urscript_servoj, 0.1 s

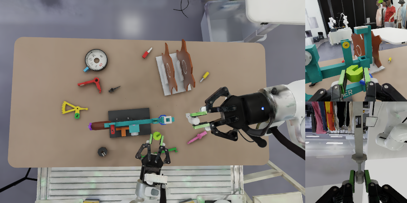R joints -93 30 111 -113 62 104 77, 473 -130 498, -20 98 -4, -98 -20 -7, 17. L joints -17 15 -52 -140 123 96 -145, 405 -57 171, 98 -18 0, -18 -98 -1, 31. Camera 476 10 1020, 8 -6 -99, 0 -100 6
servoj([-1.6206, 0.5161, 1.9321, -1.9666, 1.0869, 1.8204, 1.3491]) # right
rq_move(201) # right
servoj([-0.2919, 0.2655, -0.9121, -2.4359, 2.1530, 1.6776, -2.5228]) # left
rq_move(158) # left

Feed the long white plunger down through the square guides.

servoj([-1.6283, 0.5443, 1.9682, -2.0377, 1.1767, 1.9136, 1.3177]) # right
rq_move(255) # right
rq_move(254) # left
